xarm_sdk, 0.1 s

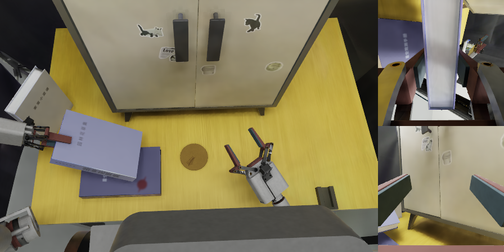R 342 -116 268, 78 51 36, 56 -83 -3, 77. L 363 382 206, -7 -87 -48, 11 -48 87, 34. Camera 50 29 1076, 38 -1 -93, -3 -100 0
right.set_servo_cartesian([342.3, -115.9, 267.9, -5.2, -68.8, -141.2])
right.set_gripper_position(837)
left.set_servo_cartesian([363.4, 381.7, 206.4, 118.9, 7.4, -0.4])
left.set_gripper_position(374)

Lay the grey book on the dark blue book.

right.set_servo_cartesian([342.4, -115.8, 268.0, -5.2, -68.7, -141.2])
right.set_gripper_position(850)
left.set_servo_cartesian([334.2, 363.7, 169.7, 106.1, 3.9, 0.4])
left.set_gripper_position(0)
